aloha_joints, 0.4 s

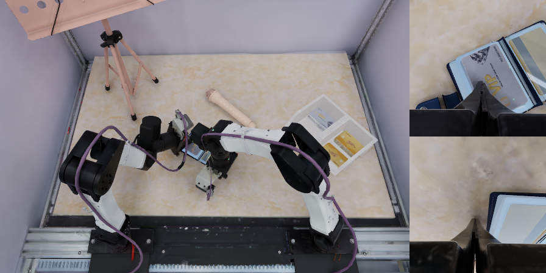R joints 53 119 84 -57 3 -96, 262 -28 13, 0 -5 -100, 51 86 -5, 0. L joints -19 101 33 39 34 19, 345 100 33, 50 -76 -42, -84 -54 -1, 0. Camera -158 15 962, 48 3 -87, 1 -100 -3
[-0.331, 1.767, 0.567, 0.684, 0.598, 0.325, 0.00, 0.922, 2.085, 1.464, -0.990, 0.054, -1.680, 0.00]

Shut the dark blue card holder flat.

[-0.324, 1.778, 0.569, 0.661, 0.621, 0.338, 0.00, 0.922, 2.129, 1.525, -0.970, 0.033, -1.679, 0.00]
